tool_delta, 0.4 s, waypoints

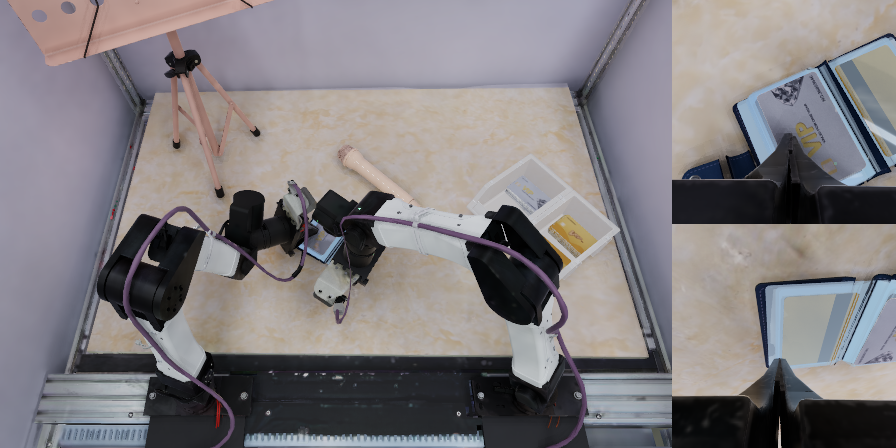R 24 916 431, -10 99 7, -85 -12 52, 0. L -82 929 504, 76 42 49, 54 1 -84, 0. Camera 962, -3 87 48, 100 3 0

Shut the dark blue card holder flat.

R499503500499500500500 L492503499497497499500
